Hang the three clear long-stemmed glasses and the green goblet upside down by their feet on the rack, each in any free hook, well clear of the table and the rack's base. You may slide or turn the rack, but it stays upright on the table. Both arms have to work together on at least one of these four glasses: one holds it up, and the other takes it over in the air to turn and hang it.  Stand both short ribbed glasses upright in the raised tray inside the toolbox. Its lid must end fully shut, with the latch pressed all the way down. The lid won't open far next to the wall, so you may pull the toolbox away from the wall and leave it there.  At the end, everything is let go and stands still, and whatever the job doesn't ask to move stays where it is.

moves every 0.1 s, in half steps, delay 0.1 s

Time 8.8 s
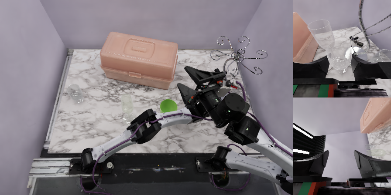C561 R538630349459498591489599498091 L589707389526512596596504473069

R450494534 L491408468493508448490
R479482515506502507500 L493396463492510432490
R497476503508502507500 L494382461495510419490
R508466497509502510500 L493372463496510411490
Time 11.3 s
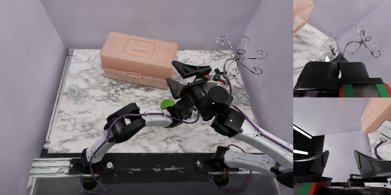C561 R530630354459497591489599498091 L575681379537491593552420471000

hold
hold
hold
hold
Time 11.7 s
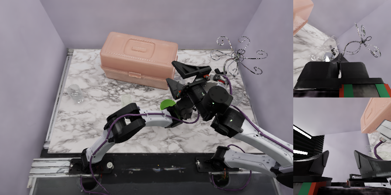C561 R530631354459498591490599498091 L575681379537491593553420471000

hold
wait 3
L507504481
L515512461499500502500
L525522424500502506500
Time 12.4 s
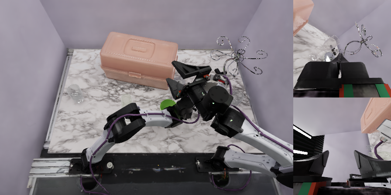C561 R530630354459498591489599498091 L575681379537492593553420472000

L534534391498502510500
L527538365499504514500
L513530357500502517500
R500510500503494493500 L472516369500496522540
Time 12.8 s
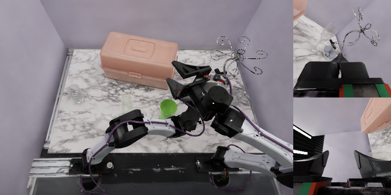C561 R530630354459498591489599498091 L581687363541495591558425470000

R503518499504490484500 L441486382501494520540
R501534496506480468500 L403452402501490520540
R501552492508470452500 L383432420501490520540
R498570488508462441500 L369438440501490524540
